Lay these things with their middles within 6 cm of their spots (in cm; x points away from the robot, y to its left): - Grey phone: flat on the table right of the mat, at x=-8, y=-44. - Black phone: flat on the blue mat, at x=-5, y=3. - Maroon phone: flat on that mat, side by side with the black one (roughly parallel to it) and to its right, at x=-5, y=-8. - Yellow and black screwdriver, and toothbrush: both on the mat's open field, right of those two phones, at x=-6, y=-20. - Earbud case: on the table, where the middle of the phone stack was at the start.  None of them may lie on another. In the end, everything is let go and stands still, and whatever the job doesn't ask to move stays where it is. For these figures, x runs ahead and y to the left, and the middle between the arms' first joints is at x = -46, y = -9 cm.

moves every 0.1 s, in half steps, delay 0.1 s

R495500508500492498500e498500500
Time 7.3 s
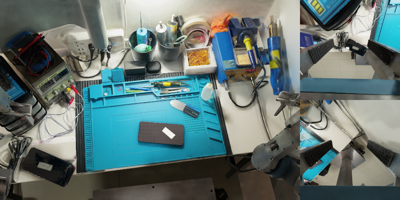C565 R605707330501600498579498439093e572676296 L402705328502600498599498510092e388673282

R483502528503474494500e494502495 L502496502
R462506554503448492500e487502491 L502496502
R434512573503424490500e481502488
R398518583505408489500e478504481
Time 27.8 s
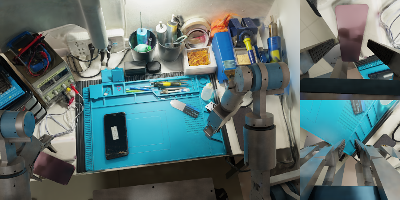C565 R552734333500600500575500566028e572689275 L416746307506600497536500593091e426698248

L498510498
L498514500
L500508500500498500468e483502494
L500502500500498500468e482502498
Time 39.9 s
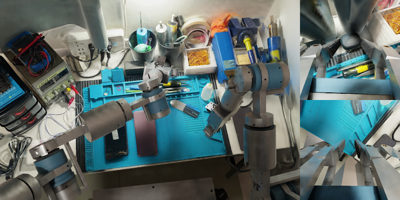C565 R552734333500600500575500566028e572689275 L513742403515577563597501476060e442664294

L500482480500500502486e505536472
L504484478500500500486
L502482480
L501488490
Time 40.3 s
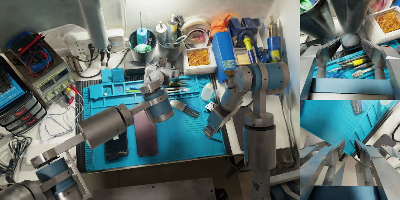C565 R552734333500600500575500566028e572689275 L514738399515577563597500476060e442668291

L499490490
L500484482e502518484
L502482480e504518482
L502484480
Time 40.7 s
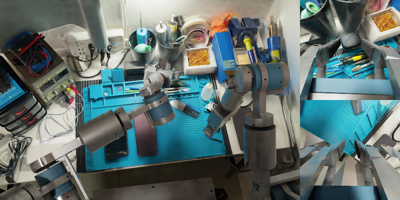C565 R552734333500600500575500566028e572689275 L514735395515577563597501476060e441671289

L502482480
L501490488
hold
hold
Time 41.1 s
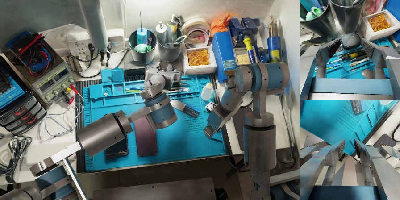C565 R552734333500600500575500566028e572689275 L514733394515577563597500476060e441673288

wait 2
L498500498500498500490e500504496
L493502487500494498490e502516484
L487504474500490496490e502532468
L474506463501484494490e503544452
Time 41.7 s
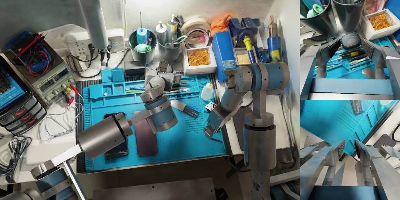C565 R552734333500600500575500566028e572689275 L513733391513576564598500480060e441676284

L459508453501476492490e505552436
L440508443501468492490e509556420
L415508436501462492490e510556409
L387510427499456494490e509554396
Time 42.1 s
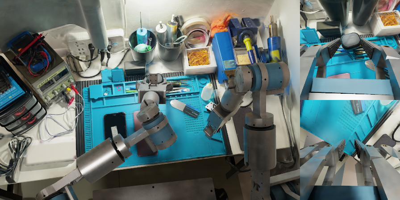C565 R552734333500600500575500566028e572689275 L500734380503574567600494502060e442687268

L359512412499448494490e512548389
L338516398498442496490e511540382
L322516382494438499490e513528383
L314518363494436499490e513518385
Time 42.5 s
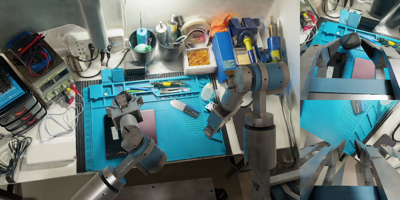C565 R552734333500600500575500566028e572689275 L466736359478576561589491544060e444695244

L316516349494436503490e511510386
L328512342491440507490e511502399
L352504349491448507490e510496413
L380500366493456507490e508492426
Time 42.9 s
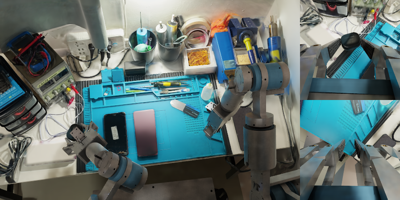C565 R552734333500600500575500566028e572689275 L426737323450577540559497581060e447697223

L413498396495466506490e506492446
L453498436496482504490e504494468
L483498476498494502490e501498488
L495500493
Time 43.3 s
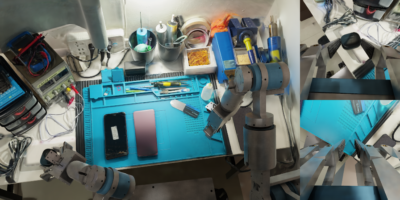C565 R552734333500600500575500566028e572689275 L417737312444576532549500587060e447696215

hold
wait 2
L498512498
L498524498
L498528498500498500490e458516511
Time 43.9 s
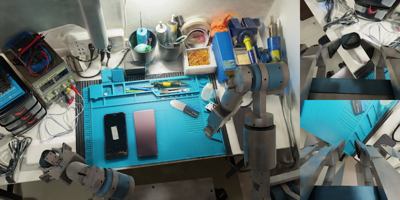C565 R552734333500600500575500566028e572689275 L417739312443576531549500587060e445696215

L498518498e447520522
L498510502
L498512500
L500508500500500500517e475508511
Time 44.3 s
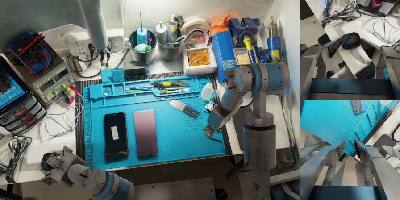C565 R552734333500600500575500566028e572689275 L417744311443577530548501588061e439699217

L500502500500500500517e476508513
L500498500500500500513
hold
hold
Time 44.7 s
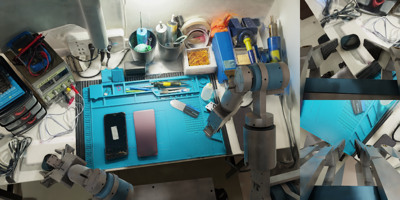C565 R552734333500600500575500566028e572689275 L416744311443576531548501588074e437699218

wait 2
L502488500
L502476498
L504474498e477508528
L504474496e470510535
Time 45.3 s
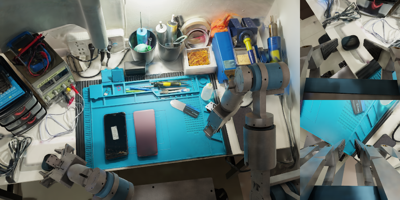C565 R552734333500600500575500566028e572689275 L417740310443577530547500588074e437699219

L500482498
L502482500
L504476498
L506474499e491502525
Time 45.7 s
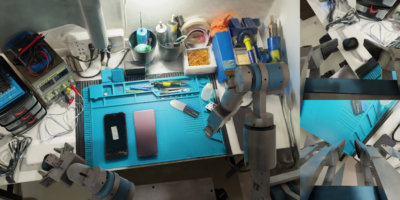C565 R552734333500600500575500566028e572689275 L418735310443577530548501588074e434700225

L504472498e487504529
L502474498
L502488498
hold
